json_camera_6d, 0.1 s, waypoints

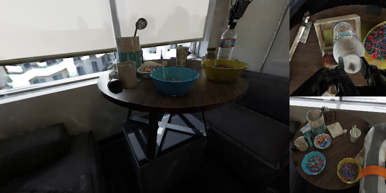R 418 -338 562, -8 87 49, -28 45 -85, 29. Camera 202, -6 -88 -47
{"arm": {"position": [0.418, -0.338, 0.562], "rotation": [0.958, 0.200, -0.208, -0.278, 0.453, -0.847], "gripper": 0.029}}

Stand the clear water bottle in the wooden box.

{"arm": {"position": [0.420, -0.324, 0.563], "rotation": [0.961, 0.199, -0.192, -0.265, 0.465, -0.844], "gripper": 0.000}}
